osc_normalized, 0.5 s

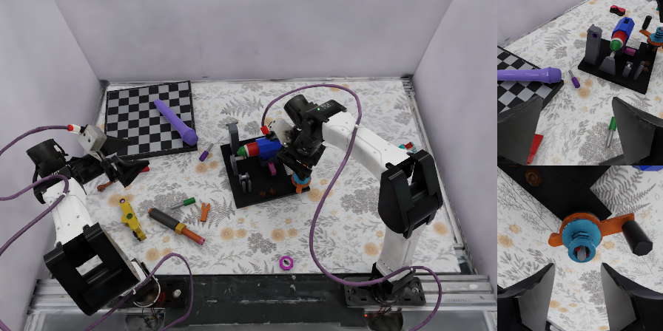R 312 -117 120, 12 20 -97, 86 -51 0, 50. L 300 323 236, 66 -75 -9, -75 -66 1, 80. Camera -181 24 963, 51 2 -86, 0 -100 -2

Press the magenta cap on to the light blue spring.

[0.001, 0.002, 0.001, -0.001, -0.013, 0.018, -0.10, 0.000, 0.000, 0.000, 0.000, 0.000, 0.000, -0.72]
